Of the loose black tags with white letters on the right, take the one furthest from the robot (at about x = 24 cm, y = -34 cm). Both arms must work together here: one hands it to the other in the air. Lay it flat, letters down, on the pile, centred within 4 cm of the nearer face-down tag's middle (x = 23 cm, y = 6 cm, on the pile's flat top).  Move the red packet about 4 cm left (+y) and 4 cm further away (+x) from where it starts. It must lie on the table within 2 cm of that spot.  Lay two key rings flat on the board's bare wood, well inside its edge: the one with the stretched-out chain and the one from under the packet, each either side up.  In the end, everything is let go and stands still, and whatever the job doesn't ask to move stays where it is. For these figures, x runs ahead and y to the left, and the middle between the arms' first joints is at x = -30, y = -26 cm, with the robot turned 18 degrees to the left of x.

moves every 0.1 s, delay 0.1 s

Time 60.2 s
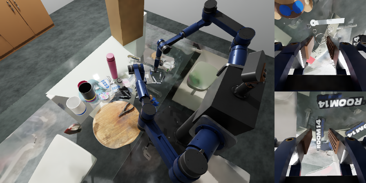C559 R545762465499600501474500403035 L508764404499600502403499477028

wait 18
R499503501 L499500501
R497505502500501500500
R498504501 L499501500
R499503500
hold
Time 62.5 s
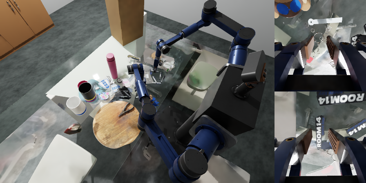C559 R544763466499600501473500404035 L507764405499600502403499476028

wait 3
R501501500 L501501500
hold
R501502500 L501501500
R501502500
L502501500
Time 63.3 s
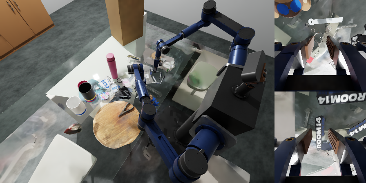C559 R544763466499600501473500404035 L507764405499600502403499477028

R500502500 L502501500
hold
L500501500
R501501500 L500502500
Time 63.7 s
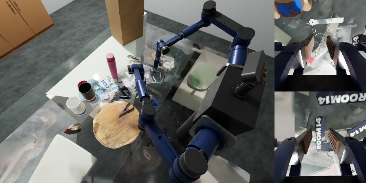C559 R544764466499600501473500404035 L508764405499600502403499477028

hold
R500501500
R500502500 L500501500
hold
R500500500
hold
R501500500
R501499500
hold
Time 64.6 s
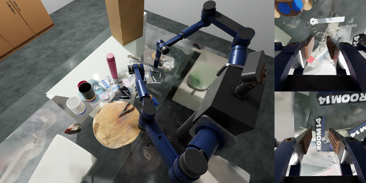C559 R544764466499600501473500404036 L508764405499600502403499477028

hold
hold
R500500500500500500495
R500500500500500500495
R500501500500500500489 L500501500
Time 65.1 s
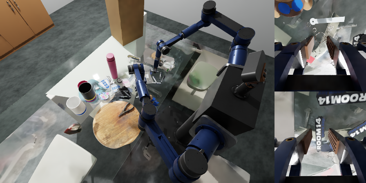C559 R544764465499600501473500404032 L508764405499600502403499477028

R500501500500500500489
R500500500500500500489 L500501500500500500495
R500500500500500500489 L500501500500500500495
R501498499500500500489 L500501500500500500489
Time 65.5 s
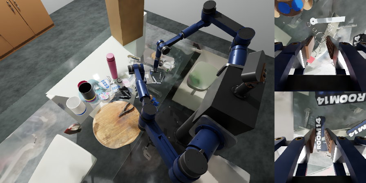C559 R544764465498600500473500404019 L508764405499600503403499477025

R501498500500500500490 L500501500500500500489
R500497500500500500495 L500501500500500500489
R500498500500500500495 L500500500500500500491
R500496500500500500495 L500494500500500500495
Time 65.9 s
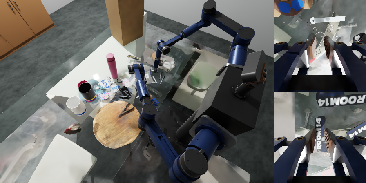C559 R545764465499600501473500404019 L508764405499600503403499477018

R500492500500500500505 L500491499500500500495
R499487500 L500487500500500500495
R499483500 L499483500500500500505
R500489500 L499489501
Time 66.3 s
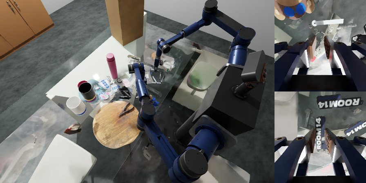C559 R545759465499600501473500404019 L509760404499600502403499477018

R500497500 L499497501
hold
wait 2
R500498500 L498490494
R500497500499500500500 L496481487
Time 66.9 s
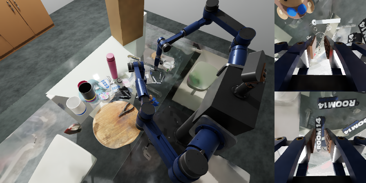C559 R545758465499600501473500404019 L509758404499600502403500477018

R500495500497501501500 L486484470
R500492500497502501500 L481491454
R499489501496502501500 L477495444
R499487500495502502500 L476499441
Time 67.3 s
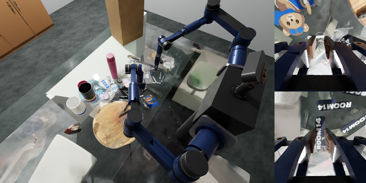C559 R546755465498600496471495404019 L503752387499600503403499477018

R500484500495503502500 L476500440
R499482499494503502500 L477500439
R498481498494502502500 L477500439
R498480498495503502500 L477501439
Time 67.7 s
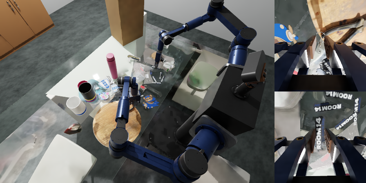C559 R545748464495599487467486407019 L494752362499600503403499477018

R497481496495503503500 L478501444
R497481494494502503500 L480501449
R497482493494503502500 L486505463
R495482493494503502500 L490510476
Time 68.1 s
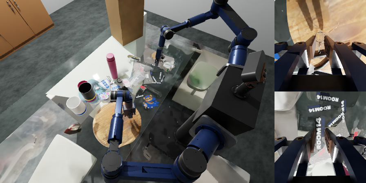C559 R544740462491597479464477410019 L486753341498600503403499476018

R495483491494503502500 L494514488
R495483491494503502500 L498516496
R495484490494502502500 L499509499500500500516
R494485489495502502500 L500502499500500500516
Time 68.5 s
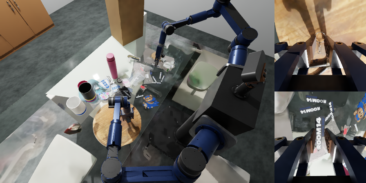C559 R542733457488595470461468414019 L485759338499600502403499476021

R494485488495503502500 L500499500500500500512
R494485488494503502500
R494486488494503502500 L500497500
R494486487494503502500 L500495500
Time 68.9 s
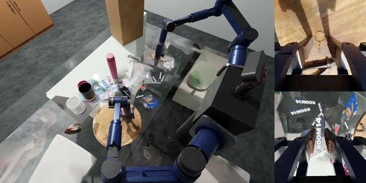C559 R540727452484591463458460419019 L485759338499600502403499477032

R494486488494503502500 L500488500
R494486488494502502500 L500482500
R494485488494502503500 L501477502502497495500
R494486488494503502500 L503473503505494489500
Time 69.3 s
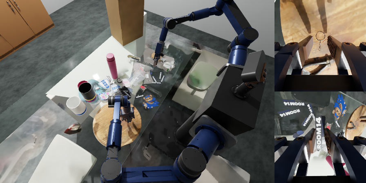C559 R537721447479587455457451425019 L486752338502600503403503475032

R495486488494503502500 L503469506507492485500
R494486487495503502500 L504466509509491483500
R495486488495503502500 L506466516510491482500
R494485487494502502500 L508468521511492481500
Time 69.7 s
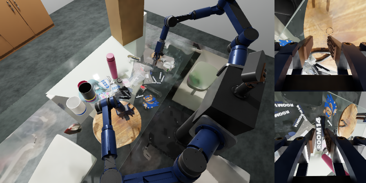C559 R535715441474582449455443431019 L489738342526595518411530466032

R494485488494503502500 L510472525512493481500
R494486488494503502500 L510476527511493480500
R495486488494502502500 L511479530511493479500
R495486488494502502500 L512482532512493480500
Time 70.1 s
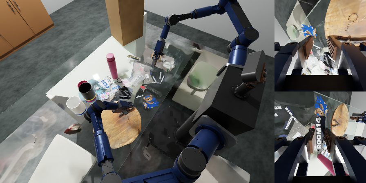C559 R532709436470576443454436438019 L493726354549578538428561467032

R494486488494503502500 L513483532512493480500
R494486488494503502500 L513482532513494479500
R495486487494503502500 L513482532513494479500
R494486487494503502500 L512483532512493480500
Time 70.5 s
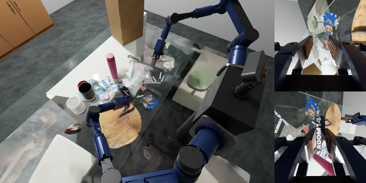C559 R530703430465570438454429447019 L498717369565551556453585477032

R494486488495502502500 L512483532513492480500
R495486488495503502500 L513482531513492479500
R495486487494503502500 L513483531512492479500
R495486488494502502500 L513483532512492479500
